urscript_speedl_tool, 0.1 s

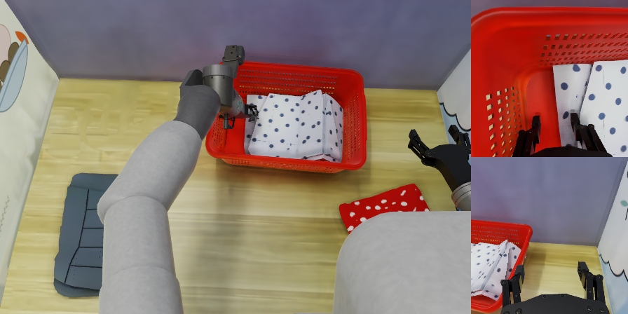R 379 762 434, -14 27 95, 99 2 14, 72. L 17 950 587, 21 92 33, 98 -19 -9, 42. Camera 980, 0 89 45, 100 0 0

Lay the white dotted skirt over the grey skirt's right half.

speedl(in_tool([0.000, 0.000, 0.000, 0.00, 0.00, 0.00]), a=5) # right
rq_move(0) # right
speedl(in_tool([0.000, 0.000, 0.000, -0.01, 0.03, 0.01]), a=5) # left
rq_move(255) # left
